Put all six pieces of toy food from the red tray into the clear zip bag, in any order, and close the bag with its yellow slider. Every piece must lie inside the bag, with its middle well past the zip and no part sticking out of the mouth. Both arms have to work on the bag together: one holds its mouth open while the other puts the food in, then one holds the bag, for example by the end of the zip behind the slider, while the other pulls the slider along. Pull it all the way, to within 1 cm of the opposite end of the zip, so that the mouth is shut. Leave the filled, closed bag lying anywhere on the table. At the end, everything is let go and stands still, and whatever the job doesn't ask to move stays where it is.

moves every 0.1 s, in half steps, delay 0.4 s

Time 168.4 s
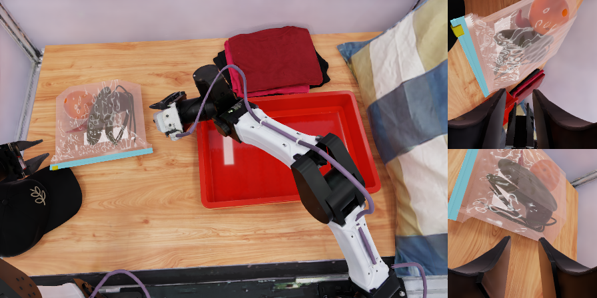C566 R459684358404528497478433571030 L395680327512572568474436572029

R528474474498494498500 L515454483498494502500
R514502473494494496500 L503478488496494502500
R508512474494496496500 L496484494496494502500
R506506476496496498500 L494480498500494504500
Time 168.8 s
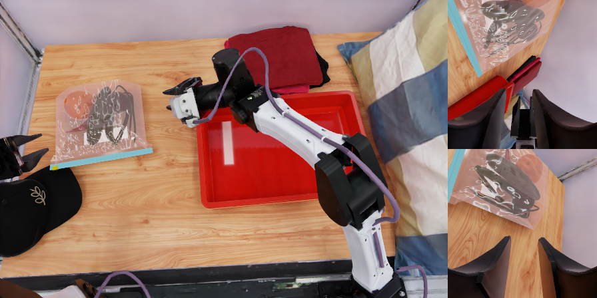C566 R467671360403526499481430569030 L401666325512570571477433570029

R505502478 L494478500500494506500
R503496482 L494480502502496506500
R501484488 L496484502
R499480492 L498490500
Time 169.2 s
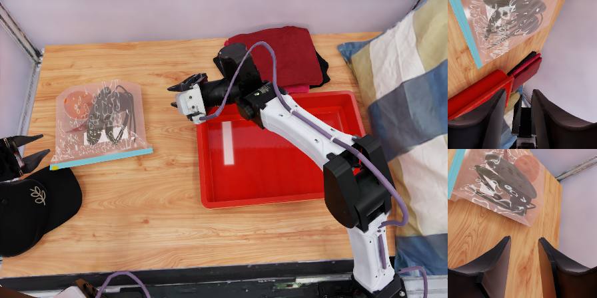C566 R468672359404527498480432570030 L402666324513571569475435572029

R496488494 L500494498
R496500496 L500496500
R496510498
R498512500
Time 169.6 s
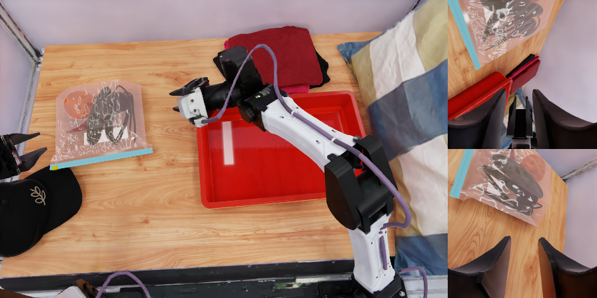C566 R469670357404527497479432570030 L401664324510571569475434571029

R498512500
R500510502
R500508502
R500508502
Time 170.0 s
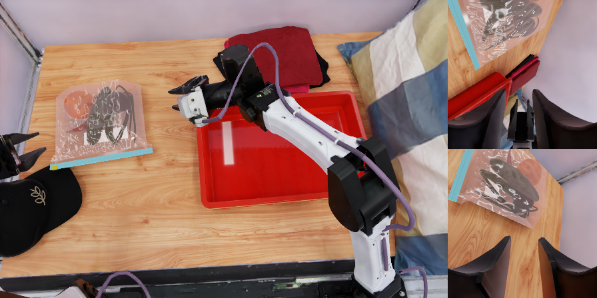C566 R469670357404527497479431570030 L401664324510571569475434571029

R500508502
R500506502
R500506502
R500506502
